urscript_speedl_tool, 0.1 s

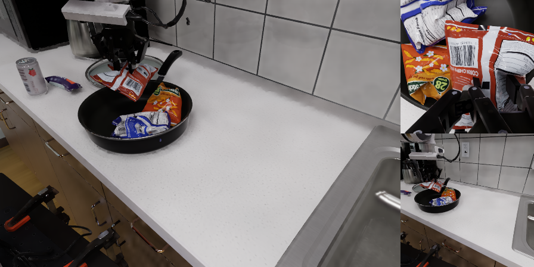R -186 302 653, 0 100 -2, -97 0 25, 36. Camera 427, 0 60 80, 100 -1 0

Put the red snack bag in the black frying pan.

speedl(in_tool([0.005, 0.004, 0.123, 0.00, 0.00, 0.00]), a=5)
rq_move(147)
